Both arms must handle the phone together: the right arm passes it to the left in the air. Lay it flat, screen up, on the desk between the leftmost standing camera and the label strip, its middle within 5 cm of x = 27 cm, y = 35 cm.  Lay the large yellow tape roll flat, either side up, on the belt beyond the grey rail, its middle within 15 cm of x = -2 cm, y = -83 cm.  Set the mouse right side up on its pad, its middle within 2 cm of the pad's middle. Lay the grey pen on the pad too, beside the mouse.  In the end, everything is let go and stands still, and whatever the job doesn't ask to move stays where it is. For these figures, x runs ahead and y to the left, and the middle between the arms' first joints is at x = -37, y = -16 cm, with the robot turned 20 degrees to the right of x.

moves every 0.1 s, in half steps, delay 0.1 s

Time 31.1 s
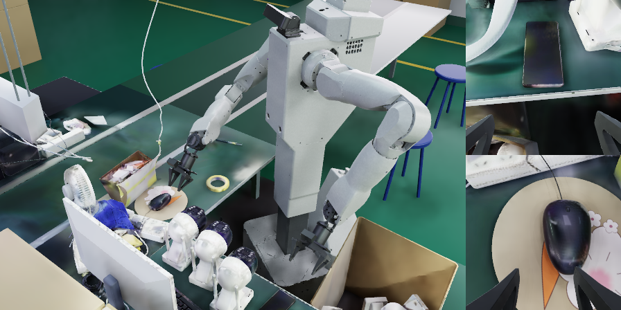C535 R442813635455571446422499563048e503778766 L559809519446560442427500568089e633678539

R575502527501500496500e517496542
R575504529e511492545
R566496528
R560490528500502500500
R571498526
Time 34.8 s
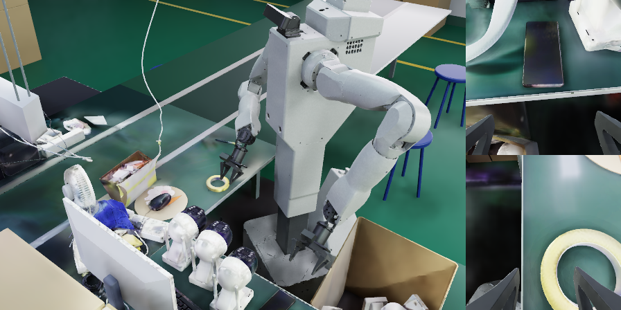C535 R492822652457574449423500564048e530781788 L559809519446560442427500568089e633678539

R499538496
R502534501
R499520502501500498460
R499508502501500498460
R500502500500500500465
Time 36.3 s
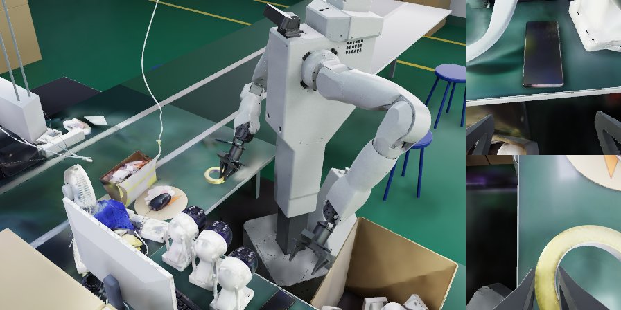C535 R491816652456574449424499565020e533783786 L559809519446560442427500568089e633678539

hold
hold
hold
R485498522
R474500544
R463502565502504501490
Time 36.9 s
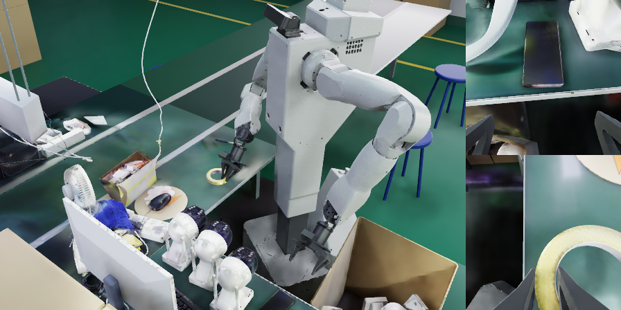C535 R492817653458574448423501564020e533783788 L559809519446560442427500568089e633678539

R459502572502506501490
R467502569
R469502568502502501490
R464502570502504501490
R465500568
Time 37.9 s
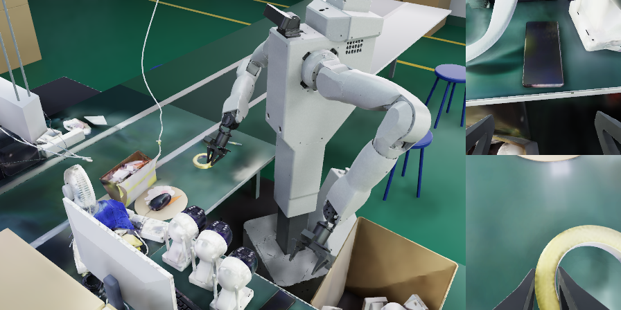C535 R473817686454574451427501569020e528760815 L559809519446560442427500568089e633678539

R467502567e504450542
R471506568503504499490
R468506571
R463504572
R463502572502504501490
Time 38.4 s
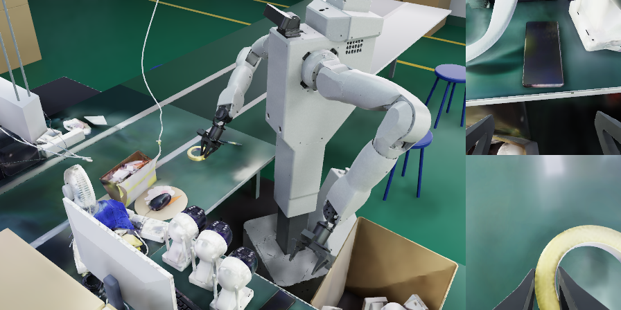C535 R466817699454574452429501570020e528749823 L559809519446560442427500568089e633678539

R463502574
R467502569502504501490
R466502571
R464502570502504501490
R463502572e498446523
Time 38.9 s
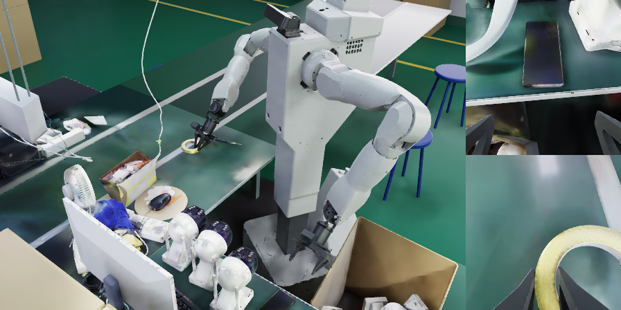C535 R456817716452574453431501572020e526734831 L559809519446560442427500568089e633678539

R462502569502504501490
R468506569
R473508569503504497490
R468502571
R460496569
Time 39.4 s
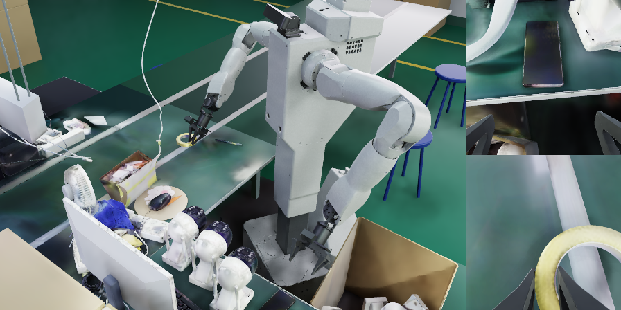C535 R448818731451575454433502574020e524721835 L559809519446560442427500568089e633678539

R460498570502504501490
R462500569
R465500568502504501490
R463498567
R463506561501504503490
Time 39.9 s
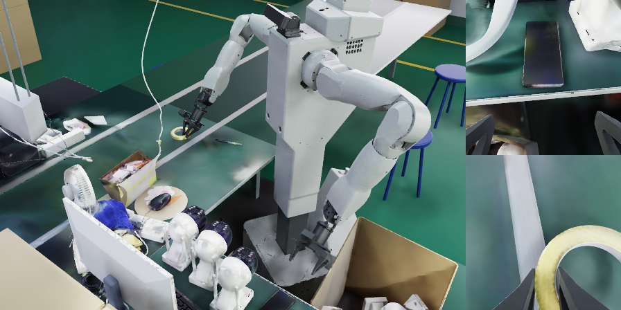C535 R440818746450575456435502576020e522712837 L559809519446560442427500568089e633678539

R464514551
R479512529
R490520511
R492524499
R493528495
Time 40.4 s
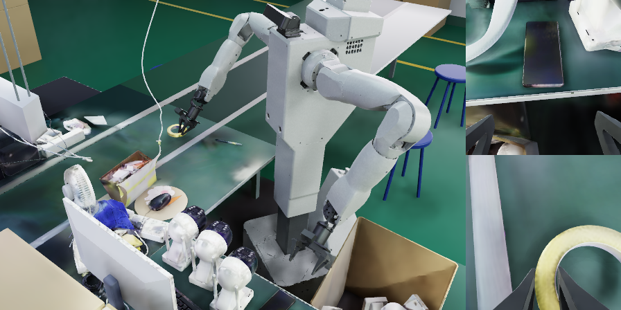C535 R435823755449574457436500577020e522712837 L559809519446560442427500568089e633678539

R494516498
R495510496
R495510496
R492512497
R496514494
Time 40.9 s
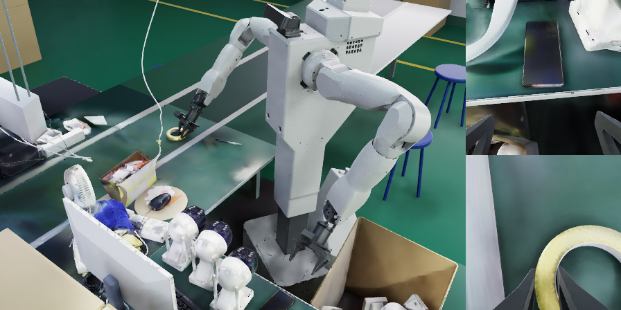C535 R433826754449574457436500577020e523717836 L559809519446560442427500568089e633678539

R495514496
R494512498
R497506497
R499502497
hold
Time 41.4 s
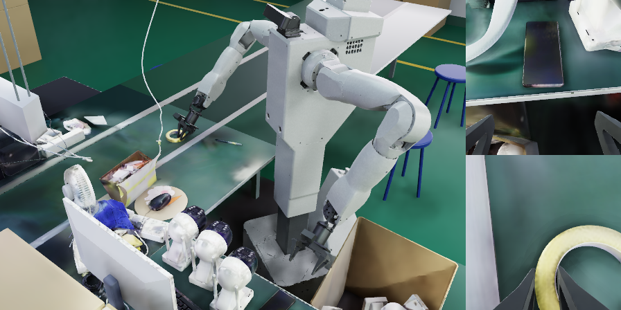C535 R432828754448574457436500577020e524721835 L559809519446560442427500568089e633678539

hold
hold
R501502498500500500526
R501500498500500500526
R502502501501500498522
R502500501
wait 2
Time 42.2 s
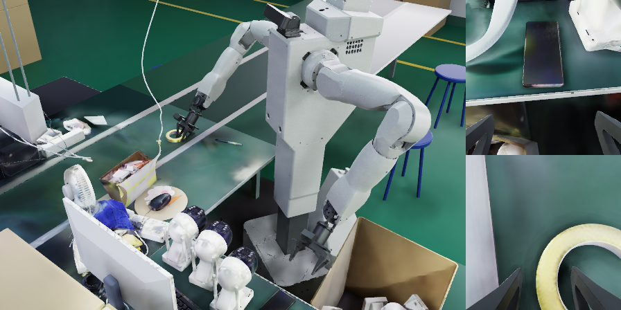C535 R433829754449574457436500577044e524720835 L559809519446560442427500568089e633678539

hold
R508472507
R517446512
R529444515502490501500
R529456515503480503500
R532478505502468501500
R533490502503462499500
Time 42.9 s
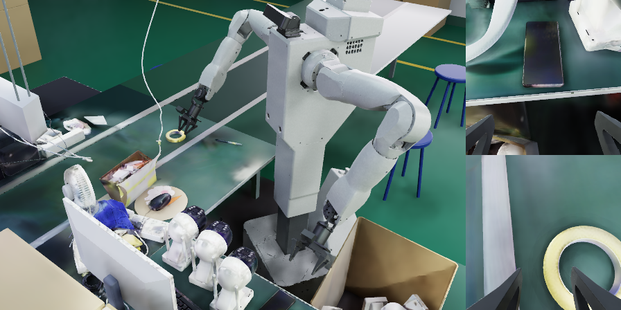C535 R437819755452574452429500571044e521706837 L559809519446560442427500568089e633678539

R532496501502462501500
R530496505502462501500
R530496506502462501500
R531496503502462501500
R532496501502462501500
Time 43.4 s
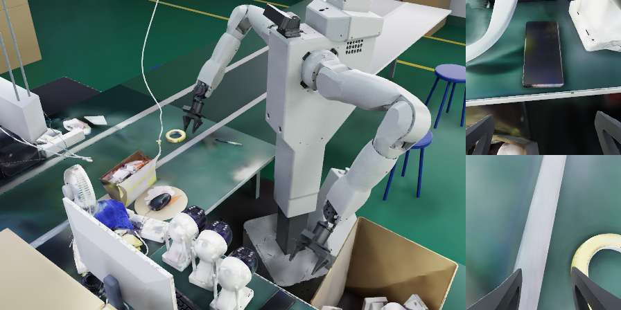C535 R448817753475574438407501538044e519700838 L559809519446560442427500568089e633678539

R532496499502462501500
R530496500502462501500
R528494499499462502500
R529494498499462502500
R531496496500462500500
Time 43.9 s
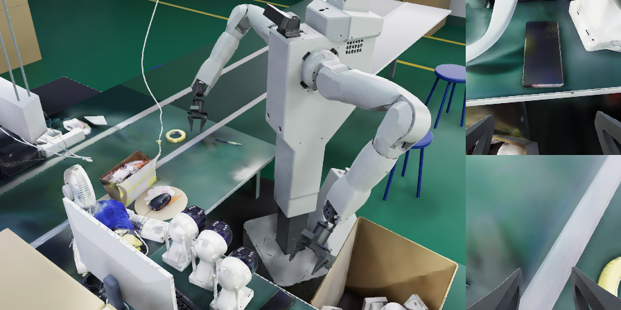C535 R456816753496575433400501507044e519700837 L559809519446560442427500568089e633678539

R531496492500462500500
R529496491499462502500
R529494491497462501500
R528494493497462501500
R528496493497462501500
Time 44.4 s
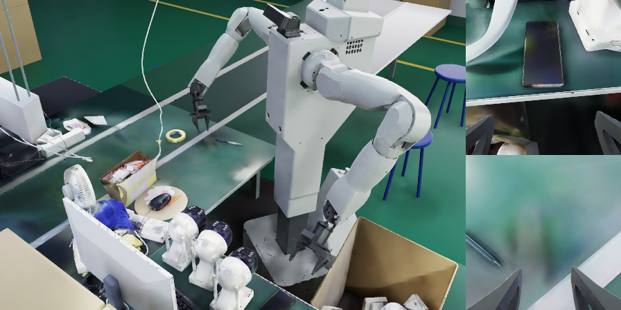C535 R465815752520575437404501471044e519704837 L559809519446560442427500568089e633678539

R529494491497462501500
R529494489497462501500
R529494489499462502500
R529494489497462501500
R530492488497460501500
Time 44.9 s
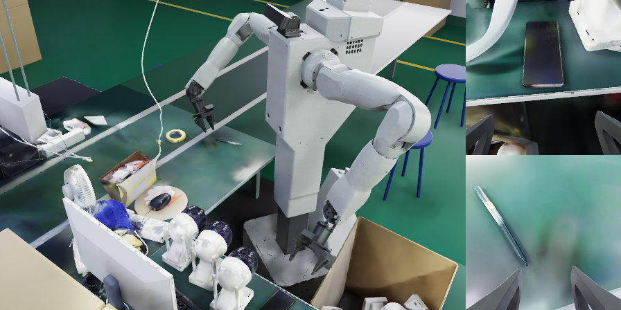C535 R474814752543575449422502437044e520712836 L559809519446560442427500568089e633678539

R530494488497460501500
R529492485497462501500
R526494486497466501500
R524494487497470501500
R520496490497476501500
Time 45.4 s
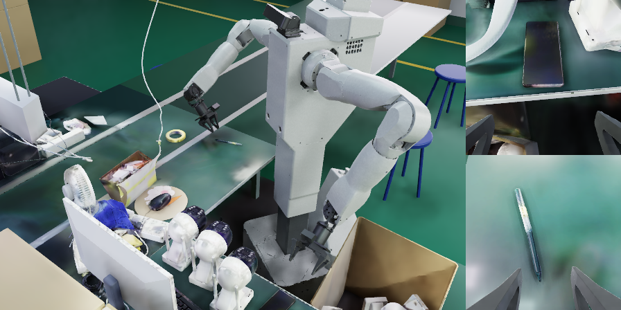C535 R481813751556575464445501417044e521720834 L559809519446560442427500568089e633678539

R513498492498486499500e506522496
R510498495498488499500e506522496
R515500495498484499500
R520502497500482500500
R520500492498482499500
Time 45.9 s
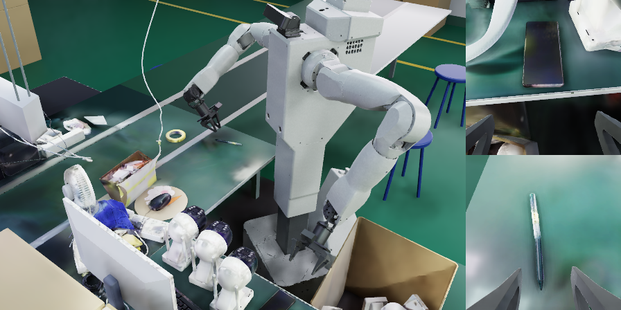C535 R484812750561574472458501409044e521724833 L559809519446560442427500568089e633678539

R513496494497486501500
R505498493497492501500
hold
hold
hold
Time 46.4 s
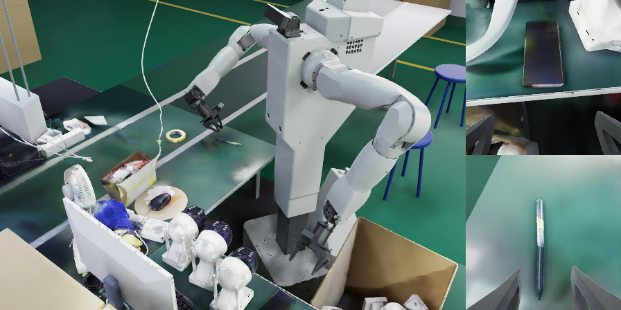C535 R486812749563574477465500406044e522727832 L559809519446560442427500568089e633678539

hold
R518516496
R534532493500496500500
R550544491501494498500
R557550489499492497500
R545548489
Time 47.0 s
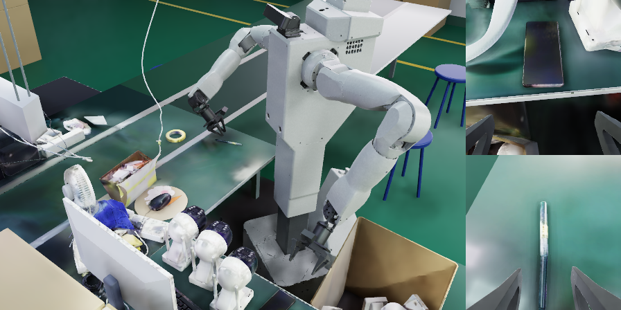C535 R492818749563575479468500405044e523729832 L559809519446560442427500568089e633678539

R531548492
R515542493
R507538498
R503520499500500500460e498510495
R500506500500500500460e494498498
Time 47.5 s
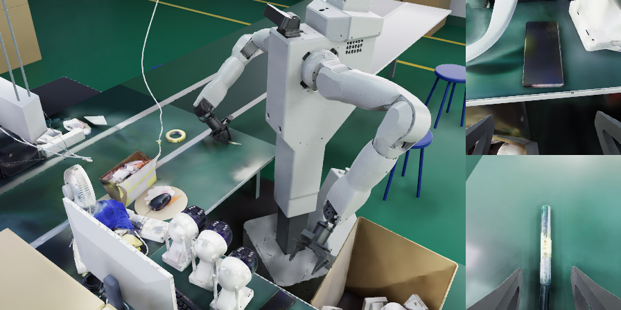C535 R498828747564574480470500405037e526737830 L559809519446560442427500568089e633678539

R500500500500500500470
R500500500500500500491
R498500499500500500491
R500500500500500500491
hold
R501480503
R501462503
